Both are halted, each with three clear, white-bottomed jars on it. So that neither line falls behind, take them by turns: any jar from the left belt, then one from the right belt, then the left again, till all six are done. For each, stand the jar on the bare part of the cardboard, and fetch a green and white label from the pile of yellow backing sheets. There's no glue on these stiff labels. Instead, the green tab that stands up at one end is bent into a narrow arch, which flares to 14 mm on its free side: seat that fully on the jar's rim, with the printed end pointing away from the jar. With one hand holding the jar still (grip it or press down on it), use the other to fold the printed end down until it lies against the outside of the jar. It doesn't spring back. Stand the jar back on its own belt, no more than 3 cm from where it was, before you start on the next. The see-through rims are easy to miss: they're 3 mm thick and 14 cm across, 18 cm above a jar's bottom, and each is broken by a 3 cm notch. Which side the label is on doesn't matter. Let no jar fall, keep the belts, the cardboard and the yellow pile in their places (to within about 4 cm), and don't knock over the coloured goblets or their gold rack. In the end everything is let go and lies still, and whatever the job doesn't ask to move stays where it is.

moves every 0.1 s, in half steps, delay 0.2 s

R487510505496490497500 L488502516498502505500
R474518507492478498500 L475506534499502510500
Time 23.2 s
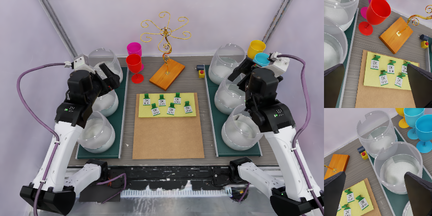C560 R578647370529524593588532464089 L442661376507537593590458511089

R455534513485462494500 L452510565496504518494
R441542517482450492500 L437504589500506525494
R429556521480440488492 L427490616503512530480
R417564523476432486492 L420470633512516534484
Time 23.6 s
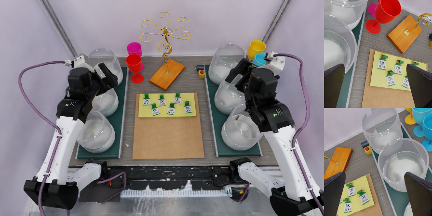C560 R574650371519527594591531472089 L437667381503544590591463515086

R407570522478426485481 L414462647516520537473
R399570524481422483486 L409466655518520540483
R396576523483420482477 L408470656516520541476
R394570524488418482486 L408472656515520544487
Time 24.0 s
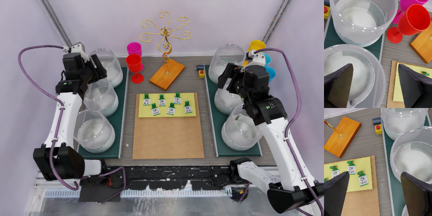C560 R563661375494541591597522496074 L423673399499551586596476516059

R390570528491416480477 L412474647514518542491
R386576529496416480486 L415476640514518542500
R380584527497414479477 L430480618515516540500
R382586526500414479486 L441484601514514538500
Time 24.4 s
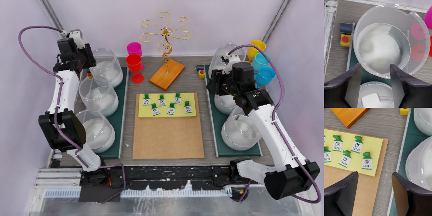C560 R550676378468555577595515528048 L409677422496552585599493510041

R385586527502416478488 L462482571513512532500
R387586528505416479500 L474476553513510527500
R389578531510418481500 L481462536516506521500
R389568536514420483500 L485452527516504516500
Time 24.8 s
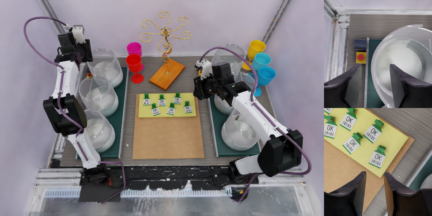C560 R535695381450567554579510561028 L402683434494553585600506503041

R395558537517424486500 L487448523517502511500
R398558535516426487500 L489450522516500509500
R410552531517434489500 L491454521516500507500
R421548527515440490500 L490456519516500507500
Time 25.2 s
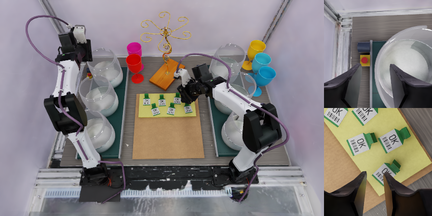C560 R520712384442575532553505585027 L401683436494552585599510501041

R440532515512454493500 L492460518513500507500
R453516510510464497500 L493472513509500504500
R470498503505476502500 L495488507
R479484503505484504500
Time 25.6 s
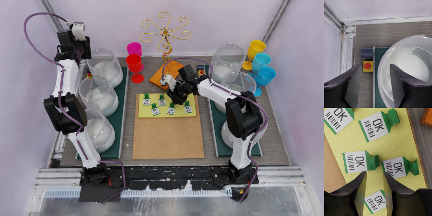C560 R511723388441579520530498595027 L400679438493547588599513501041

R482480501503490505500 L499510498
R484482500501492506500 L499510498
R484482500500494504500 L498506496
R484482500500494504500 L500504496
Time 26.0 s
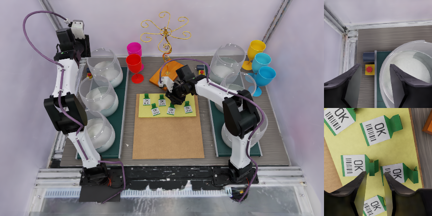C560 R509724389441579518524496597027 L400677439493546589599514501041

R486484499500494504500 L500504496
R491494496 L500504496
R496502493 L500504496
R500504496 L500504496
